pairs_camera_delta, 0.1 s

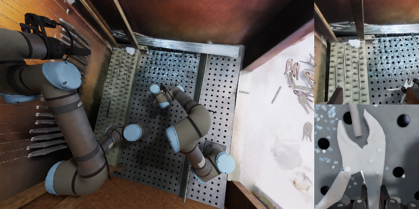R 20 -74 1173, 15 14 98, 60 77 -20, 21. L -348 -251 535, 25 -36 90, 96 24 -17, 87. Camera 1165, -14 -11 -98

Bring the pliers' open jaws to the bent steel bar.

R: position x=+0 y=+0 z=+0 grip=+13
